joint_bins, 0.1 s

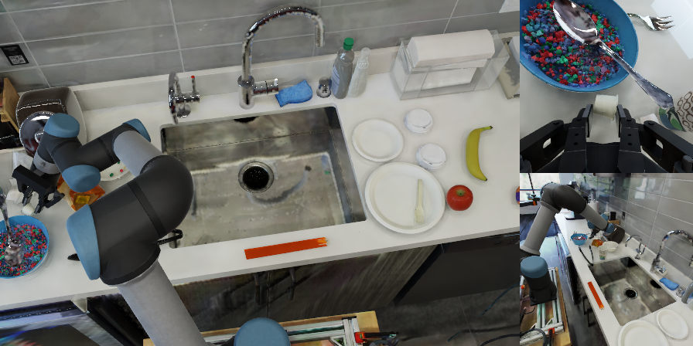R joints -152 -51 88 -127 -54 -124, 466 567 245, -28 52 -81, 52 79 33, 27. Camera -210 31 1531, 48 -6 -88, -12 -99 0

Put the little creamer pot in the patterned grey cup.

127 124 130 128 126 134 1
